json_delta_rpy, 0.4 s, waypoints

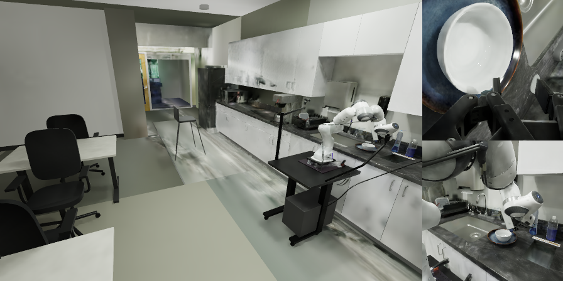R 536 -161 117, 41 59 -69, 41 56 72, 46. Camera -1986 -1243 895, 42 84 -35, 90 -45 0

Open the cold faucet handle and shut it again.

{"arm": {"position": {"x": 120.2, "y": 123.8, "z": 0.0}, "rotation": {"roll": -8.2, "pitch": 4.0, "yaw": -19.3}}}
